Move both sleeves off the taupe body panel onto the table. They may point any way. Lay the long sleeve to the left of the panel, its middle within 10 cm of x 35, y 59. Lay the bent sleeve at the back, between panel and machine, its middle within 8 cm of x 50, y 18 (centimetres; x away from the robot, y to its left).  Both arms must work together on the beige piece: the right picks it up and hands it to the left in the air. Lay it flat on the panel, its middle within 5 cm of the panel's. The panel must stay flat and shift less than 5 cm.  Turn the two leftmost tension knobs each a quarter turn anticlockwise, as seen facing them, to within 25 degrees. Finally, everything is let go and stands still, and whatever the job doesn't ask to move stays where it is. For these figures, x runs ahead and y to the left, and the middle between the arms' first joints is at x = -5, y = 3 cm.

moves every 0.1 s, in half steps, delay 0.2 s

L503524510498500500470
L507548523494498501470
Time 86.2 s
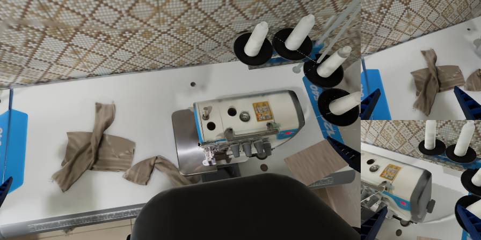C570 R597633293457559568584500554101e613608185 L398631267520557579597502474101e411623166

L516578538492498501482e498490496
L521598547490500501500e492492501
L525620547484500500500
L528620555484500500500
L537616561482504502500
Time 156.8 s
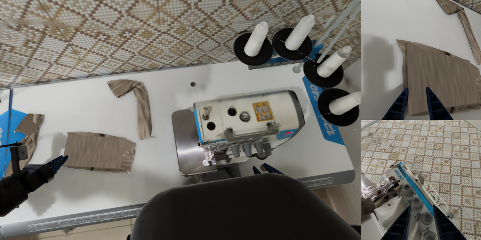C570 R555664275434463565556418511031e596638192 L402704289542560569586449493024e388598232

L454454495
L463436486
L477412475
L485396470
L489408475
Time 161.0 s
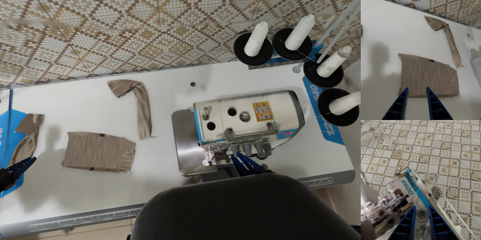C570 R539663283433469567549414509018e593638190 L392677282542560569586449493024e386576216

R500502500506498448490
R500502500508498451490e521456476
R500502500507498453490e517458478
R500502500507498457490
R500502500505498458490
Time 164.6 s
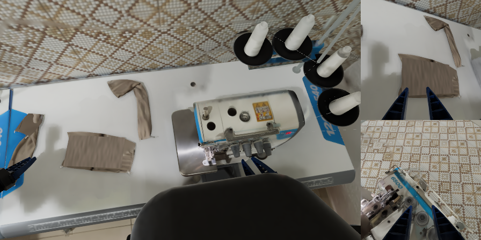C570 R547662280441457569567426511028e589641190 L392677282542560569586449493024e386576216

R501502508495500528500
R498502516498502514500
R495504524
R496502518500500502482
R499500506500500502482
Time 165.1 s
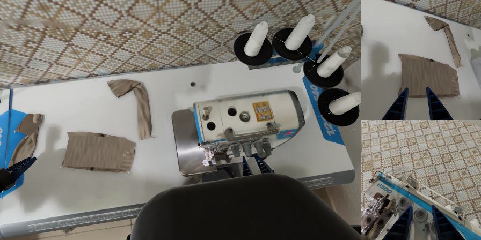C570 R548662282455446571583446512028e583646194 L392677282542560569586449493024e386576216

R500500502500500502489
R502500502500500502493
R502500500500500500493
R502500502500502500493
hold
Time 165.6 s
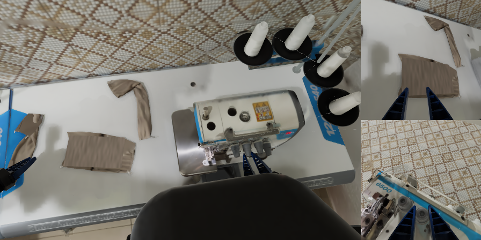C570 R548662283455446571584447512018e583647196 L392677282542560569586449493024e386576216

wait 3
R500500500501500488490
R500500500503498476490
R500502500504498460490
R500502500507498453490
R500502500508496449490
R500502500506496448490
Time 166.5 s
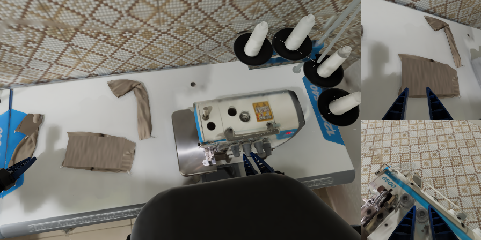C570 R547663283445454569571431511018e588644193 L392677282542560569586449493024e386576216

R500502500506496448490
R500502500506498448490
R500502500506498446490
R500502500506498446490
R500502500508496451490
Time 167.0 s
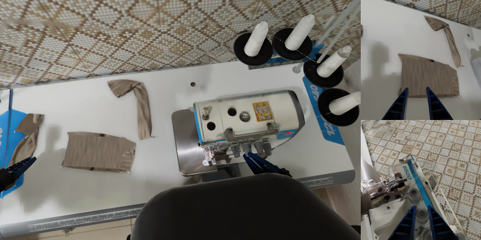C570 R547663283427480566533406508017e598633188 L392677282542560569586449493024e386576216

R500502500507496453490
R502502500505498456490
R502502500505498458490e514462483
R502502500506498464490e510468487
R502502500506498468490
